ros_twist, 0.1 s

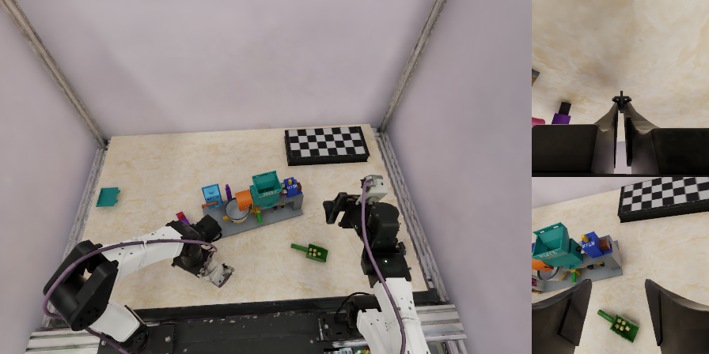R 282 -271 226, 94 20 -29, 11 -95 -30, 70. L 210 187 40, 5 10 -99, -87 49 0, 9. Camera -131 -43 983, 56 -3 -83, -6 -100 0

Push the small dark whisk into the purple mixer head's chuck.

right_twist: {linear: {x: 0.000, y: 0.000, z: 0.000}, angular: {x: 0.00, y: 0.00, z: 0.00}}
right_gripper: {position: 0.071}
left_twist: {linear: {x: -0.004, y: 0.005, z: -0.036}, angular: {x: 0.00, y: 0.00, z: 0.00}}
left_gripper: {position: 0.000}
